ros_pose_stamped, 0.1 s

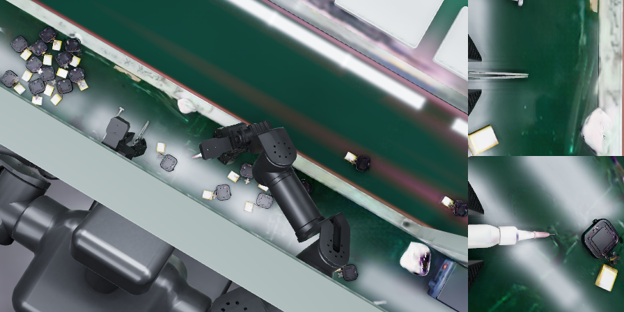R 317 -26 15, -27 25 -93, 68 73 0, 47. L 212 197 24, 37 0 -93, 0 -100 0, 28. Camera 260 -113 1507, 4 3 -100, 50 -86 0
right_pose: {position: {x: 0.3170, y: -0.0265, z: 0.0155}, orientation: {x: -0.358, y: -0.915, z: -0.067, w: 0.173}}
right_gripper: {position: 0.0470}
left_pose: {position: {x: 0.2124, y: 0.1972, z: 0.0237}, orientation: {x: -0.982, y: 0.000, z: -0.189, w: 0.002}}
left_gripper: {position: 0.0284}

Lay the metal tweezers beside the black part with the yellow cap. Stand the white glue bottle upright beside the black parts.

right_pose: {position: {x: 0.3124, y: -0.0221, z: 0.0170}, orientation: {x: -0.358, y: -0.926, z: -0.042, w: 0.112}}
right_gripper: {position: 0.0486}
left_pose: {position: {x: 0.2036, y: 0.2005, z: 0.0490}, orientation: {x: -0.982, y: 0.000, z: -0.189, w: 0.001}}
left_gripper: {position: 0.0289}
